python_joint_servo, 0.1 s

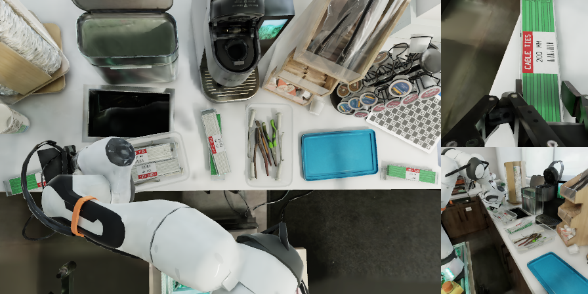R joints 11 37 37 -113 40 159 78, 422 543 19, -16 63 -76, 97 25 1, 48. Camera 447 205 891, 6 -16 -98, -2 -99 16
arm.servo_j([0.197, 0.643, 0.653, -1.977, 0.705, 2.771, 1.357])
arm.gripper.move(0.048)

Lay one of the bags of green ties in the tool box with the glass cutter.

arm.servo_j([0.197, 0.632, 0.650, -1.987, 0.707, 2.768, 1.368])
arm.gripper.move(0.008)
